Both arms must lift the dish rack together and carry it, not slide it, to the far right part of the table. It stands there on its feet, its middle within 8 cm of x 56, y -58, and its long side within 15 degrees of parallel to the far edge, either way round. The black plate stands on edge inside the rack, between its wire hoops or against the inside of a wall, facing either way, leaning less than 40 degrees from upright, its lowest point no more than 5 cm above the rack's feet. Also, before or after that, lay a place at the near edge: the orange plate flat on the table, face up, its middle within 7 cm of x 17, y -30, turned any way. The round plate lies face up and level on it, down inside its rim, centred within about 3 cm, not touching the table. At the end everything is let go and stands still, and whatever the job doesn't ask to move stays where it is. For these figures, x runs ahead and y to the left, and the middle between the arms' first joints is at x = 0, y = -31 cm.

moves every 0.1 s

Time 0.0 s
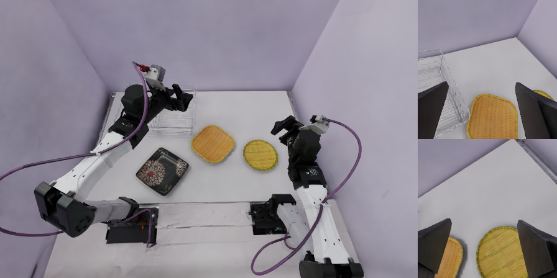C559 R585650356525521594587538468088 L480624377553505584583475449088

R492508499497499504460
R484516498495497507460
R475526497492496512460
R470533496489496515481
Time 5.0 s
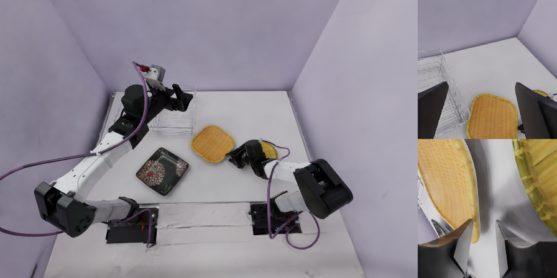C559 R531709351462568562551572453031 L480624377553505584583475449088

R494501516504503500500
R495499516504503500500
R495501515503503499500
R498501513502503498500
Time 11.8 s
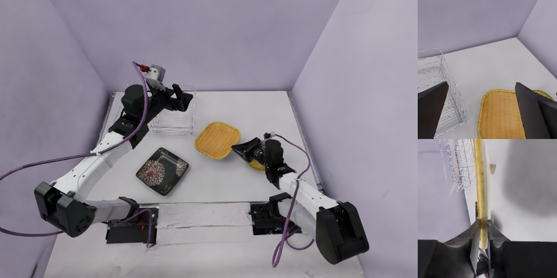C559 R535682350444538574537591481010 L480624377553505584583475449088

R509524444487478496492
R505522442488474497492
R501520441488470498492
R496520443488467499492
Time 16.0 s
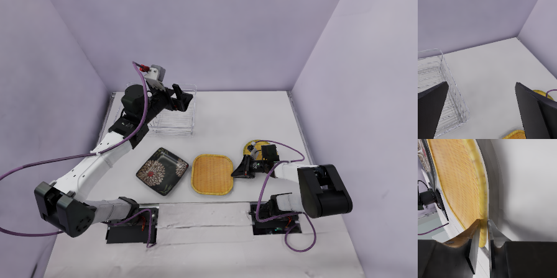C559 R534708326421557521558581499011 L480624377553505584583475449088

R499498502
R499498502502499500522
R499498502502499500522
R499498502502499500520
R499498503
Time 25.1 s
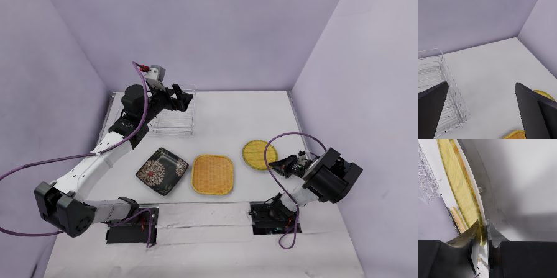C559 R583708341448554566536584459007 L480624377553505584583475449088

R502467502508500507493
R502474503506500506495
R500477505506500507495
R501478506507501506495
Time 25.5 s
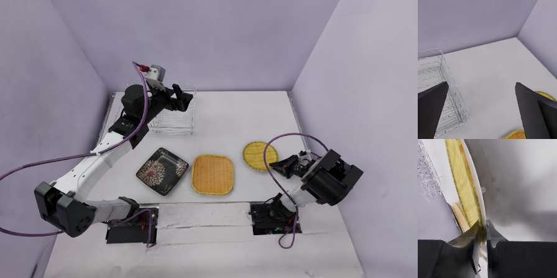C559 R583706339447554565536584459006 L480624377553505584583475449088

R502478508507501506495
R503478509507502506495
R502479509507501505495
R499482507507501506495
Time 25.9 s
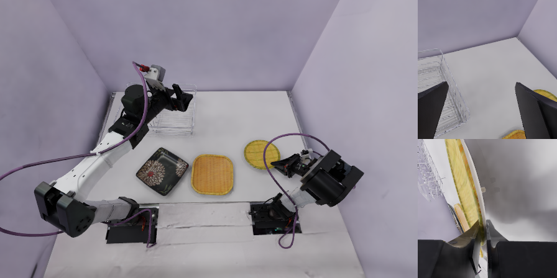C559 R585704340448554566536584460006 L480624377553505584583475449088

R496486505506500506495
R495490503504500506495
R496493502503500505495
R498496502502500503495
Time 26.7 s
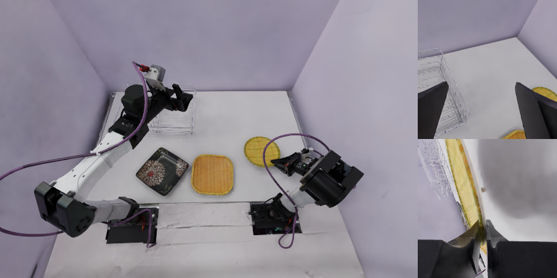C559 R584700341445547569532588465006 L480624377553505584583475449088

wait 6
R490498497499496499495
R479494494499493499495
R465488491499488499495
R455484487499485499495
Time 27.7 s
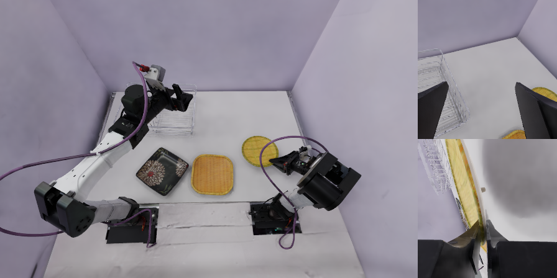C559 R580697342442547567536588469006 L480624377553505584583475449088

R450484483497485500495
R448489480494485501495
R448493478493485501495
R449496478492485501495
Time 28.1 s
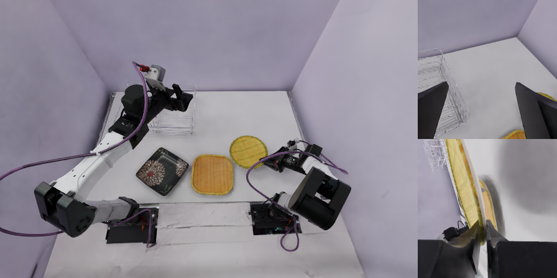C559 R565691338431546556542588478006 L480624377553505584583475449088

R464502482492491500495
R466505483492492499495
R465508484492492498495
R458508484494489497495
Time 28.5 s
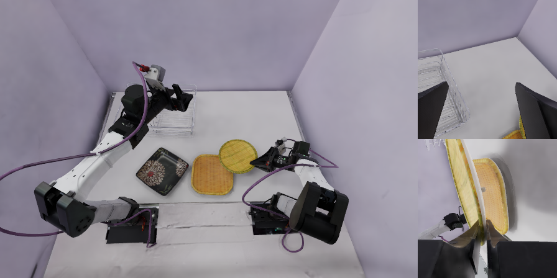C559 R552689333424547544543588480006 L480624377553505584583475449088

R469508489496492496495
R472508493497494496495
R470509496498494495495
R462510493499491494495
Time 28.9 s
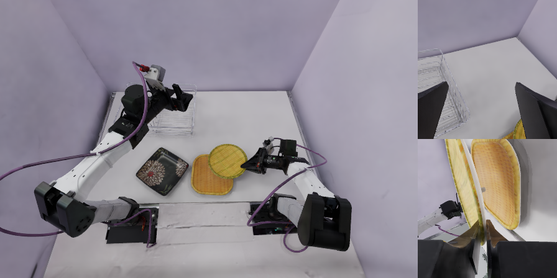C559 R541689329419549531546587483006 L480624377553505584583475449088

R471509495500494495495
R474514500502495495495
R475520503502496495495
R471524501503493495495
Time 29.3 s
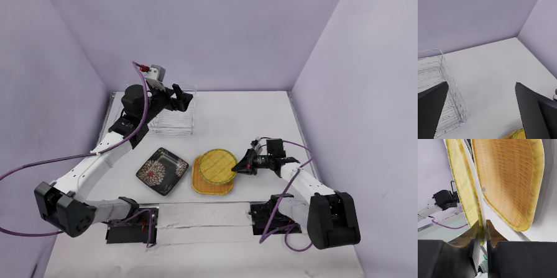C559 R531691325416551520549586486006 L480624377553505584583475449088

R478520501503495496495
R489521507506499496495
R496520510507501497495
R498524509507501497495
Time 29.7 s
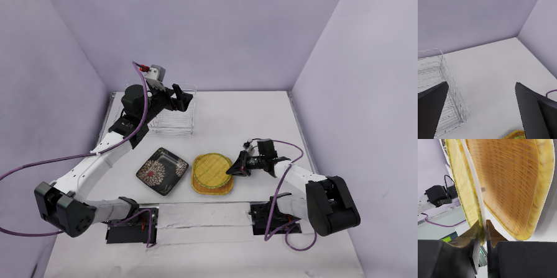C559 R526696324415551515550586487006 L480624377553505584583475449088

R499524506506500497495
R499518506507500497495
R498515506508500497495
R499514505508500497495
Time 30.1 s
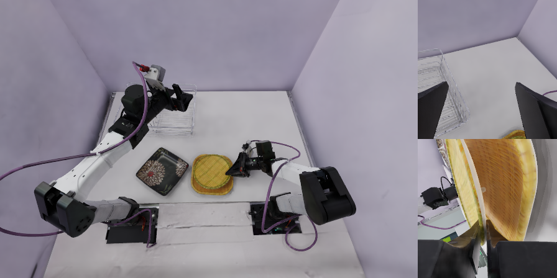C559 R526700325415551514550586487006 L480624377553505584583475449088

R499516504507500497495
R500517503506501497495
R500517504506501497495
R500513503506501497495
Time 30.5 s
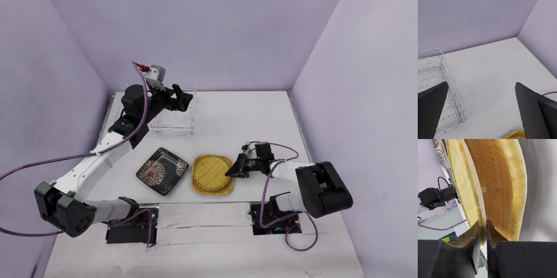C559 R526703325415551514550586487006 L480624377553505584583475449088

R500510504506501497495
R500507504506501497495
R501507503506501497495
R501508502505501496495
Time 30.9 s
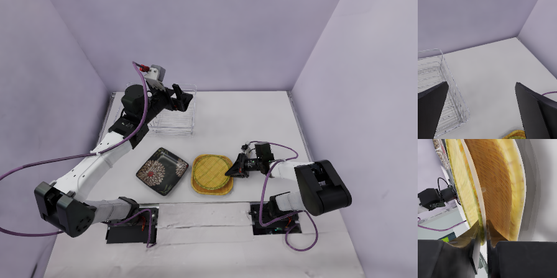C559 R526703325415551515550586488006 L480624377553505584583475449088

R501508502505501496495
R501507502504501497495
R500504502504501498495
R501503502503501498495
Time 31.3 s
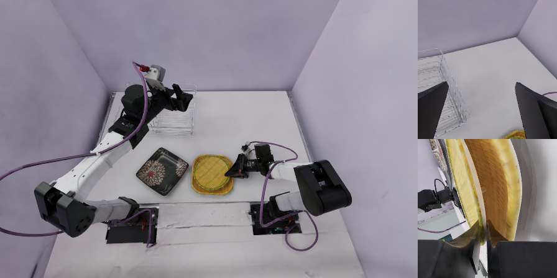C559 R526704325416552517551586490006 L480624377553505584583475449088

R501503502
R501502501
R502502501
R502502501
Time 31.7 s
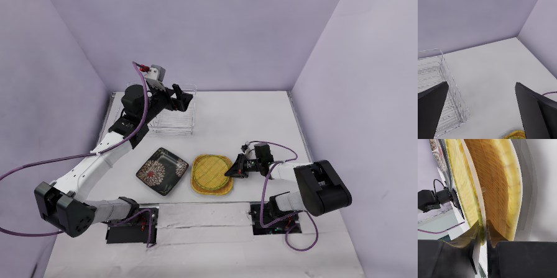C559 R526705326416552517551586492006 L480624377553505584583475449088

R502502500
R501502500
R501502499
R501502499
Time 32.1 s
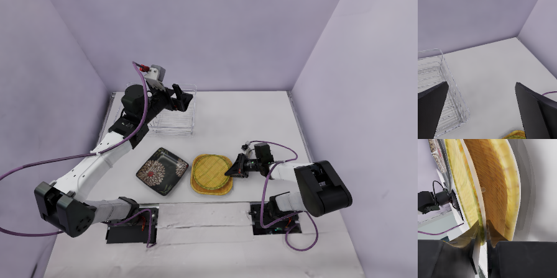C559 R526705326417552518552585492006 L480624377553505584583475449088

R501502498
R501501498
R501501498498500500515 L500500500500500500460
R501501498498500500515 L500500500500500500460
R500501498499499500513 L500500500500500500463
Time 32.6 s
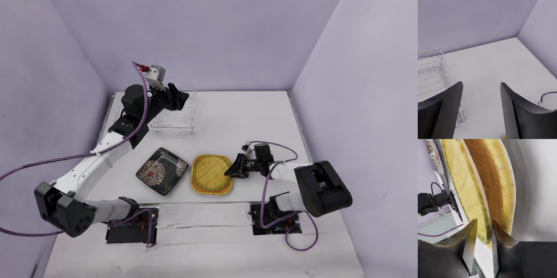C559 R526706326418554519553584490020 L480624378553505584583475449048

R499499499 L500500500500500500490
R499498499 L500500500500500500494
R499498499
R498498499
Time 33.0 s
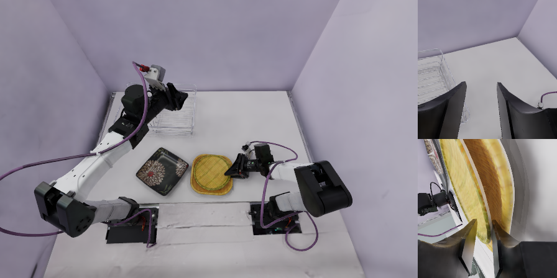C559 R526706326418554519554584491020 L480624378553505584583475449040

R498498499
R507493498 L492504503499499500500
R516489498 L485508506498498501500
R522484499502500501500 L473515510496497501500
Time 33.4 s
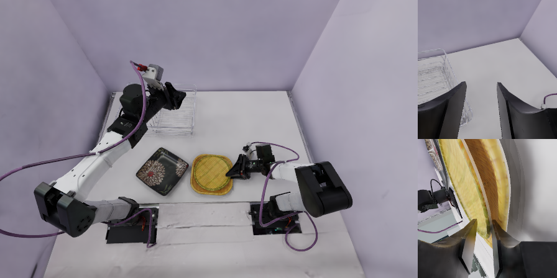C559 R529705325417554517553584490020 L477625379551505586584475451040

R525482501503502499500 L468522512494497502500
R520484500504501498500 L471524510494498502500
R508483511505502496500 L472525509493499502500
R497484522507504494500 L472527509493500502500
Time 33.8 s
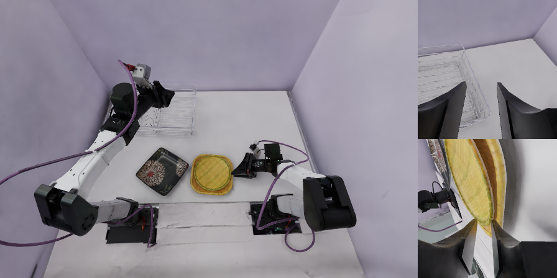C559 R534701326419554522554584492020 L464629384545509589587474458040

R491483534509506492500 L471530511492500502500
R486484544510509491500 L468533512491499502500
R483484551511511491500 L469533512491500503500
R480484556512513491500 L470532511492500503500
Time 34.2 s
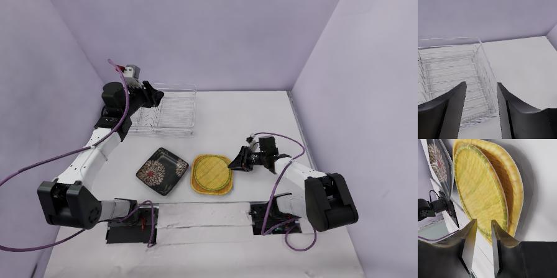C559 R529698334423558527560580498020 L452635389540515590589472465040

R486488546509512493500 L482525506494502502500
R485487548510513494500 L482525506494502502500
R485486550510513494500 L479525507493501502500
R479484556511513493500 L471528511493500503500
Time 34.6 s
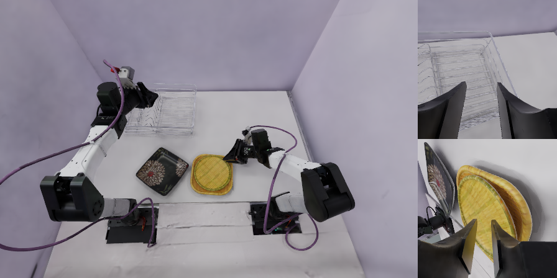C559 R524697344429562534566575498020 L444641391538520590590472468040

R484483547511511495500 L477523508494500502500
R485482548512512495500 L479520508495500502500
R485482549512513495500 L479516509495501502500
R480481555512513494500 L473517512495500502500
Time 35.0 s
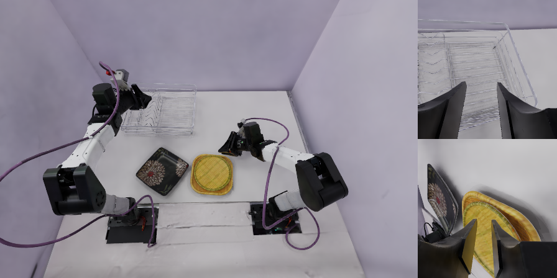C559 R519695354435564542570571500020 L435649394535526590592471473040

R484481547511512496500 L478513510496500502500
R485480547512513496500 L477511510497500502500
R486480548513513495500 L477509511497501502500
R481478554514514494500 L472510515497500503500
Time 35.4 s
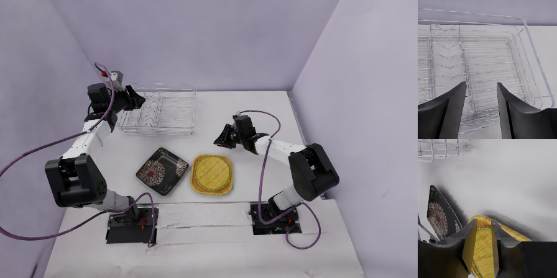C559 R514693364442564550575567501020 L425654398531531590593470478040

R485479545512512496500 L478509512497500502500
R487479546512513495500 L478511510497500502500
R488478547512513495500 L477511510497501502500
R483476554514514493500 L471511514497500502500
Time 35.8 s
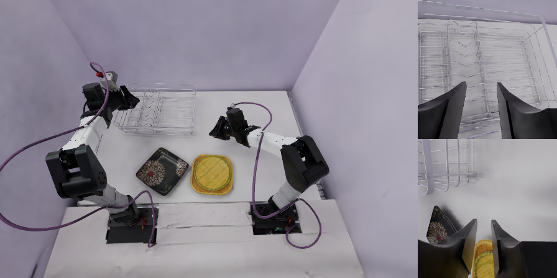C559 R508689375448562558578562503020 L416659401527535589594471483040

R488481542511512495500 L477509512497500502500
R490482540511513494500 L477511511496500502500
R491483542511513493500 L477512511496500502500
R487479550513514492500 L472513515496500502500
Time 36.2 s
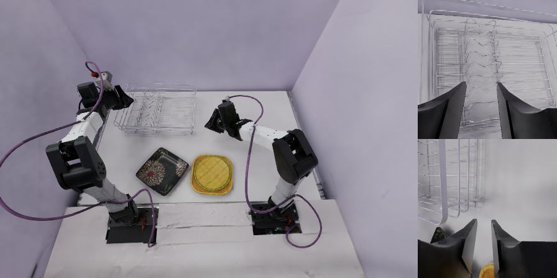C559 R503687386456560566582558502020 L407664405524539589595471487040

R490480540511512494500 L477511510497500502500
R492481539511512492500 L476513510496500502500
R493481540512513491500 L476513510496500502500
R489479546513513491500 L473512515496500502500
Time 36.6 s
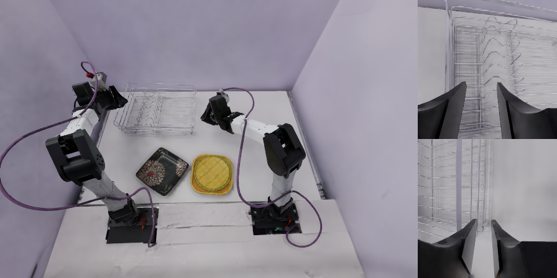C559 R498684397464557574585553501020 L398669409519543588596473492040

R492482537511511492500 L478511511496500501500
R496484532510511493500 L481512508496500501500
R499483529509510493500 L485509506497501501500
R498482528510510494500 L487506508498501501500
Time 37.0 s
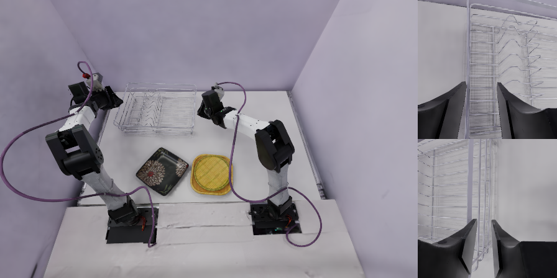C559 R494682405471554579588548500020 L390673411516547587596473496040

R497483525509509495500 L488505507
R499485520508509495500 L491505506498501501500
R500485518507508496500 L493503504
R501485517507508497500 L494502504498502501500
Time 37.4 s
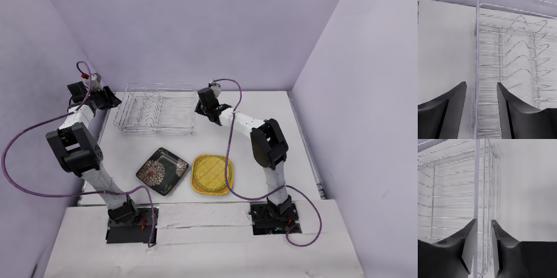C559 R492681410475552582590544499020 L386676413515548586596474498040

R501485516507507497500 L493502504
R500485516507507497500 L493502505498501500500
R499485515507507497500 L494503504
R500486512506506498500 L497502503
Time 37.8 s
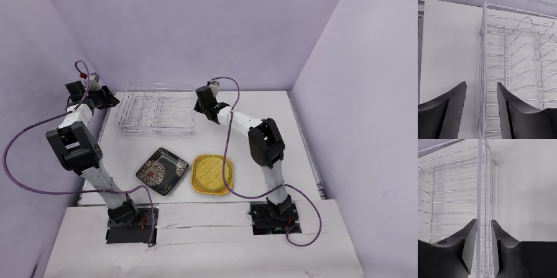C559 R491680412478551583591542498020 L384677414514550586596474499040

R501487509505506498500
R503487508505506499500 L501499501
R503487508505506499500 L502498501
R503487507505505500500 L502498502
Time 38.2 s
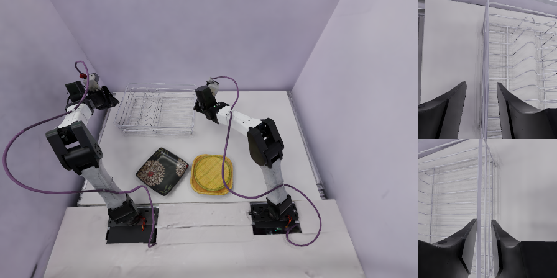C559 R491680413479551584591541498020 L383677414514550585596474499040

R502487507505505500500 L502498502
R502488506504505500500 L502499501
R501490505503504500500 L503501500
R501494503502502500500 L502501499
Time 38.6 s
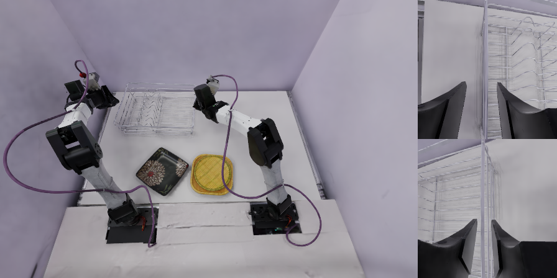C559 R492676414482547586591541496020 L383676414515550585596474498040

R502500501
R502504500
R501504500
R501504500
R501503500
R501503500
R500503500
R500503499
R500503499
R500502499
R500502499
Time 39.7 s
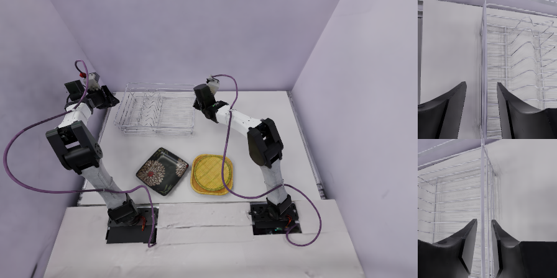C559 R492676415483547587591541496020 L384676414516550585596474497040

R494508504499499500516 L504508504
R490514510499499500516 L508516508
R487518514500499501512 L510522511
R486512515 L511525512
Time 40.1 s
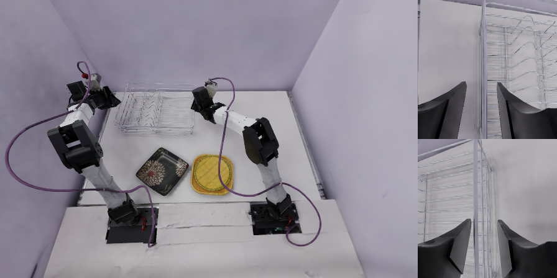C559 R491685416484551585592538494036 L385679416517550585596474496040

R487501513503499503500 L510523511
R489487512504499504500 L506515509
R489483512505500504500 L503510508501497501500
R490485511505500504500 L503508507501497501500
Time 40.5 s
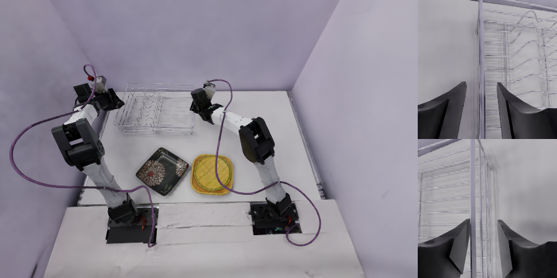C559 R489688418484551585592539495036 L386684418517551585596474496040

R490490510504500504500 L503510507501497501500
R492493510503500503500 L505514507
R492493510503500503500 L505515506
R491491511504500503500 L504515506
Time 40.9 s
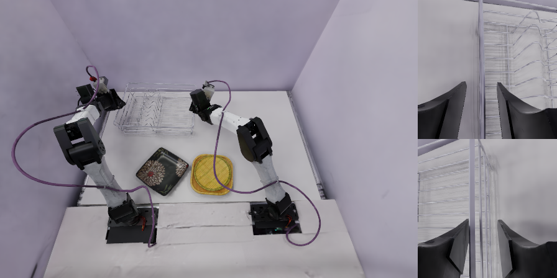C559 R488691419484551585592538495036 L387686419517550585597475496040

R493488509504500503500 L504511505
R494485508504500503500 L503507504
R495483507504500503500 L503505503
R495482506504500503500 L503504502
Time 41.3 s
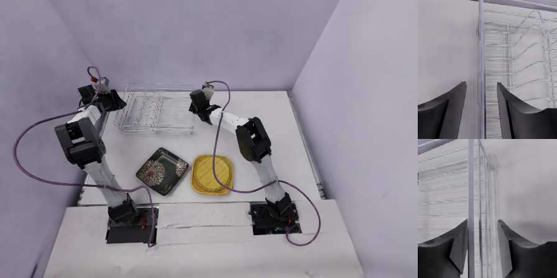C559 R487692420484551585592538495036 L387687420517550585597475496040

R494482506504500503500 L503504502
R495482506504500503500 L503505502
R496484506503500503500 L502504501
R498491504 L501502501
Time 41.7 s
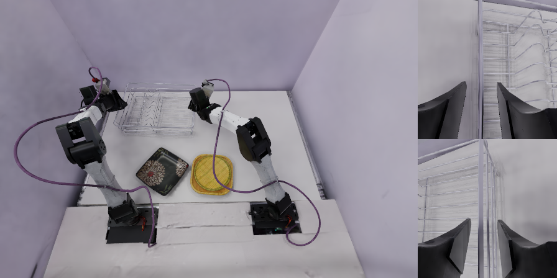C559 R486688422482548586591541496036 L388688420516550585597475497040

R499496501
hold
hold
hold
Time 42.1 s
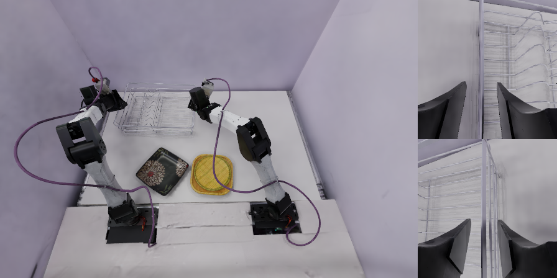C559 R486687422482547586591541496036 L388688420515550585597475498040

hold
R500501499500500500464 L500501500499500500460
R500501499500500500464 L500501500499500500460
R500502499500500500477 L500501500500500500474
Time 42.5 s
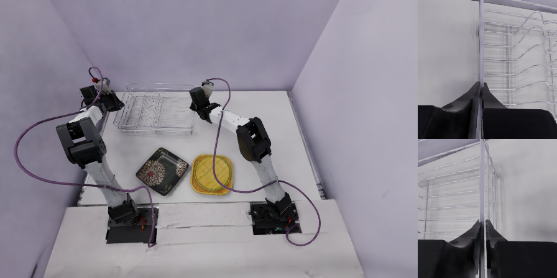C559 R486687422483547586591541496005 L388688420515550585597475498004

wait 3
R500489500 L500489499
R500478500 L500477499
R500465500 L501464499
R499452500 L501451500
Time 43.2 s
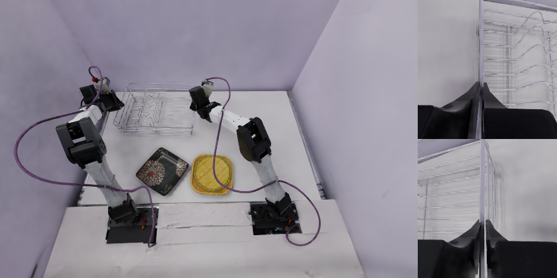C559 R486686421483550585592539496006 L388688420515552584597474499004

R499454502 L500453500
R499459503504501503496 L500456502503500500496
R498466505505501504496 L499460504506500501496
R498467506506501505496 L499460505507500502496
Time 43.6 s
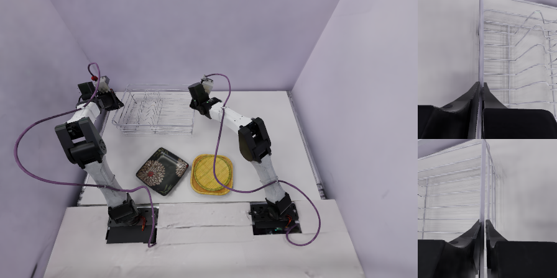C559 R487684420483554583593537495006 L388687418516556581596473500004

R497466507507501505496 L499459507508500502496
R497466507507501505496 L499459507508500502496
R496467507507501505496 L499460507509500502496
R497470506507501505496 L499464507509500502496
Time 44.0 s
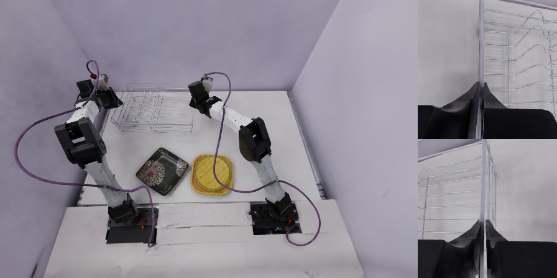C559 R486681420483552583593537496005 L388683419515556582596473500004

R498476505506501504496 L500471505507500501496
R499481504504502504496 L501477504506501501496
R500483503504502503496 L501482504505501500496
R500486501503501502496 L502487503504501500496
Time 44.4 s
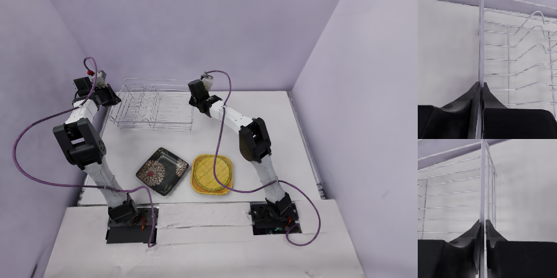C559 R486678422482550585592539497005 L387679419514553584597475500004

R501489500 L502492502503501499496
R501492500 L502496502502501499496
R501494500 L502498502
R501497500 L502501502
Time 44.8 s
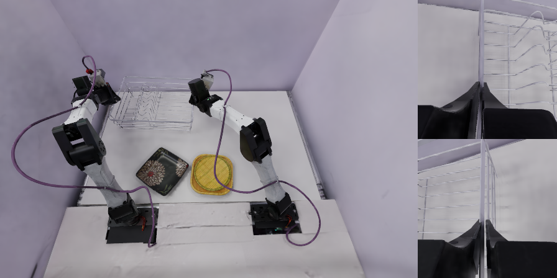C559 R486676422482548586592540497006 L387676420514552584597475499004

L501502501
L501502501
L501503500
R499502499 L501504500
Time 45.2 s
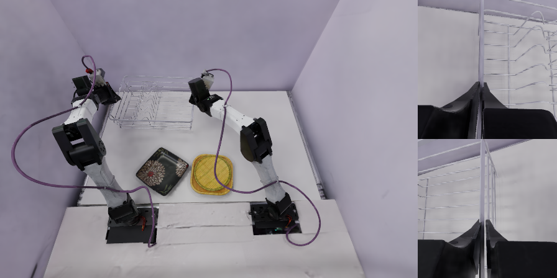C559 R486675422482548586592540497006 L388676420514551585597475499004

R499503499 L501504500
R499503499 L501504500
R500503499 L500504499
R500503499 L501504499
R500503499 L500504499
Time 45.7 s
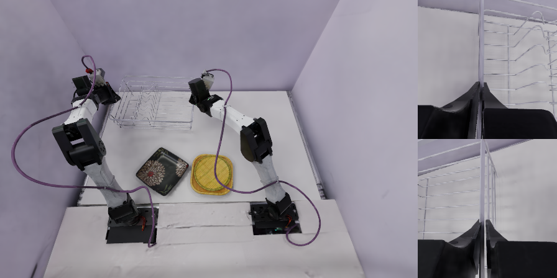C559 R486675422482547586592540497006 L388676420514550585597475499004

R499502499 L500504499
R499502499 L500504499
R509502500 L510504499
R520502500 L521504499
R532502500 L535504498
